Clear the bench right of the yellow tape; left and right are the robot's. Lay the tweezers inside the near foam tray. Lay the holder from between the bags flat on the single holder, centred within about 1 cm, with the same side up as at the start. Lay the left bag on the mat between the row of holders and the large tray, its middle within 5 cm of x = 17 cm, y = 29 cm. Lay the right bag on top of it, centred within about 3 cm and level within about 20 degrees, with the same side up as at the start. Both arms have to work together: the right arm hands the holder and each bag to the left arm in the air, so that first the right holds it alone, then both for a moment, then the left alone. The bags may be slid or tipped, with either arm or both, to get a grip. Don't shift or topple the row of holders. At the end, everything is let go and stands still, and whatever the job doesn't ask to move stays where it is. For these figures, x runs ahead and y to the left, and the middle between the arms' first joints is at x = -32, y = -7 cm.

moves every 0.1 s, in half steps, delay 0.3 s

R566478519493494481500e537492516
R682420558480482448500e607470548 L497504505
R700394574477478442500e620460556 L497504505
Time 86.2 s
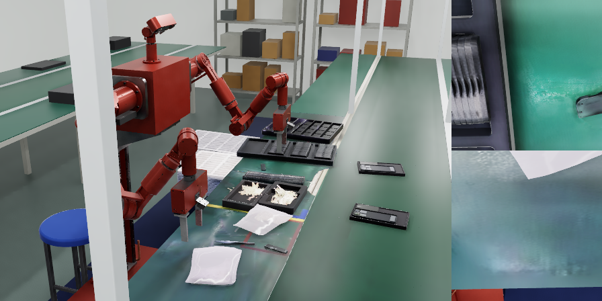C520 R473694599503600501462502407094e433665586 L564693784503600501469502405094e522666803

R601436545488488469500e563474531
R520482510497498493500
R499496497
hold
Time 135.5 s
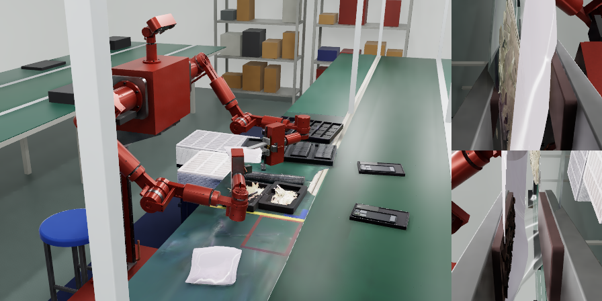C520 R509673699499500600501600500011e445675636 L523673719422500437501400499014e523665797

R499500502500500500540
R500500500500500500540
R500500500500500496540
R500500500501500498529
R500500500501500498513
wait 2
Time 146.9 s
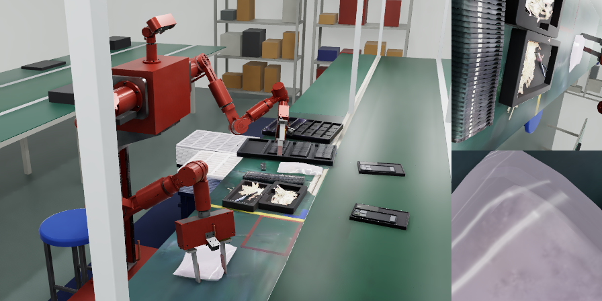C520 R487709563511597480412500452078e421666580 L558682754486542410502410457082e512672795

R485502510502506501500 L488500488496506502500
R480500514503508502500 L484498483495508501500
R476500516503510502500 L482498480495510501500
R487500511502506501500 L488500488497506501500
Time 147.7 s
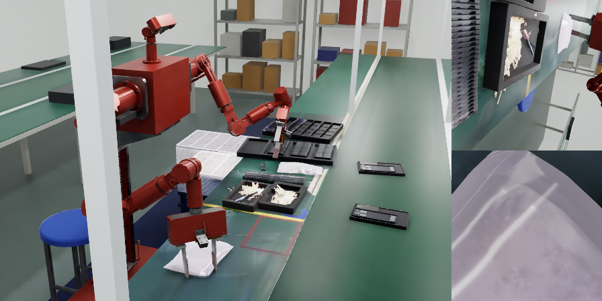C520 R480709568507598481407500463078e418669581 L553681748476536410500407463082e511673795

R487502511502506501500 L488500488496506502500
R480500514503508499500 L484498483496510502500
R476500516503510499500 L481498481495510501500
R487500511502506501500 L488498488497506501500
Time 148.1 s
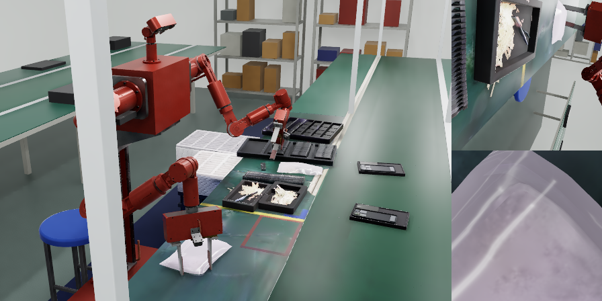C520 R476709570505598482405500468078e416670582 L549681745471533410499406466082e510674795

R487500511502506501500 L488500488496506502500
R481500516502508501500 L483500482495508501500e495506504
R477502519502510501500 L480498479495508501500e493506503
R487502511 L488500488496506502500
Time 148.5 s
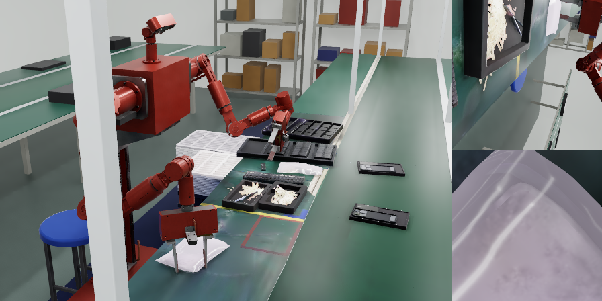C520 R473709573505599484404500474078e414671583 L546681741466530411499405469082e510674794

R487500511502504501500 L490500489496506502500
R482500515502508501500 L484498483495508501500
R478500517503510499500 L482498480495510501500
R487500511503506499500 L488500488497506501500
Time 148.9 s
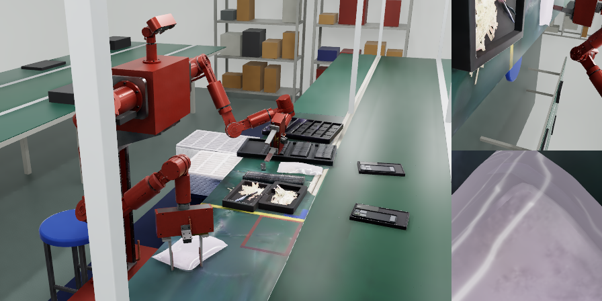C520 R469709576503599484402500479078e412672584 L543681738460527412498404472082e509674793

R486502512502506501500 L488498488497506501500
R482500517502508501500 L483498482495508501500e497504505
R479500520502508501500 L479500480493510503500e496504507
R487500511 L487502490496506502500
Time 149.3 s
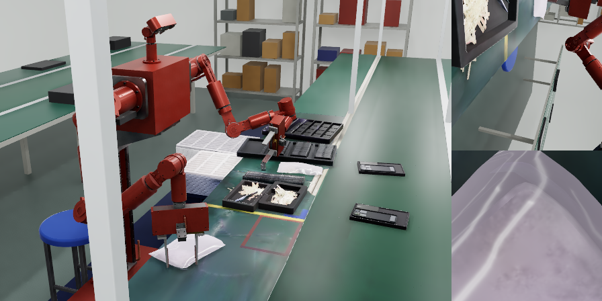C520 R465709579502599486401500485078e411674586 L540681735455524414497403475082e509674792

R488502512503506499500 L490500489497504501500
R482500517503508499500 L484498483495508501500
R479500520503510502500e485500498 L482498480493510503500
R488500512502506501500e489496491 L488500488497506501500
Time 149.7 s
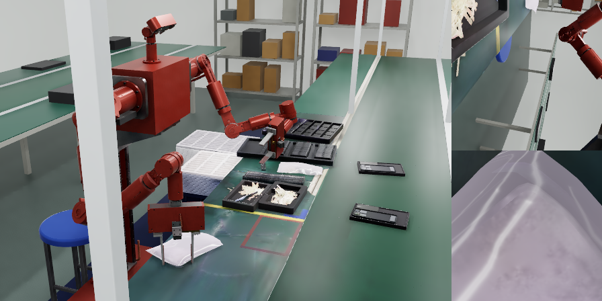C520 R462709582502599487401500490078e409675587 L537680732451520415497402478082e509674792

R488500512503504499500 L488500488497506501500e499504509
R482500517503508499500 L484500483495508501500e501502510
R479502520502510501500 L481500481493508503500
R487502513 L488498488496506502500
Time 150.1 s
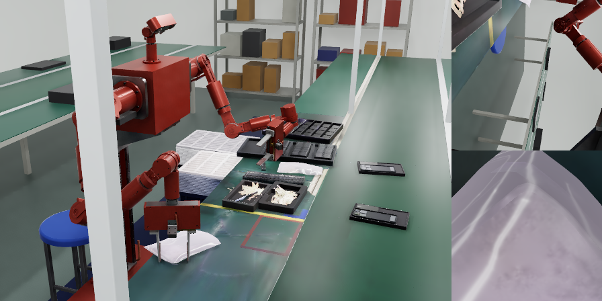C520 R459709585501599489400500495078e407675587 L533680728445517418497402482082e509674791

R489500514503504499500 L488498488497506501500
R484500518503506499500e487498494 L483500482495508501500
R482500522502508501500e485496493 L482500480495510501500
R488500512 L490500489497506501500e505500510
